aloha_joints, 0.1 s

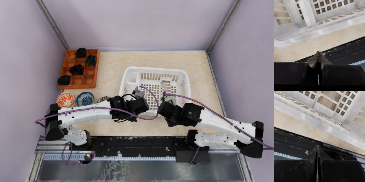R joints 66 53 49 -68 21 42, 103 -174 148, 43 13 -90, 34 -94 3, 0. L joints -73 85 72 -59 -23 -47, 127 27 161, 44 -18 -88, -38 -92 0, 0. Camera -154 -17 947, 48 3 -87, 0 -100 -3
[-1.272, 1.476, 1.255, -1.025, -0.395, -0.814, 0.00, 1.147, 0.917, 0.855, -1.191, 0.373, 0.739, 0.00]

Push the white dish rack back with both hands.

[-1.239, 1.498, 1.125, -0.886, -0.379, -0.790, 0.00, 1.097, 0.902, 0.747, -1.051, 0.349, 0.680, 0.00]
